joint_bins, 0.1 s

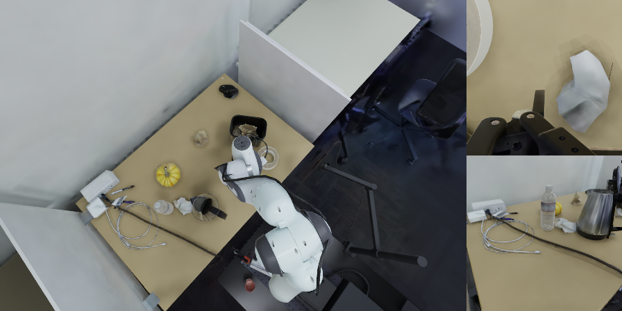R joints -1 10 -24 -133 6 141 -21, 469 -225 72, -2 -1 -100, 15 99 -1, 74. Camera 273 49 1300, 21 -22 -95, -75 -66 -1

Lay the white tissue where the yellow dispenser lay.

128 131 129 128 130 131 127 215
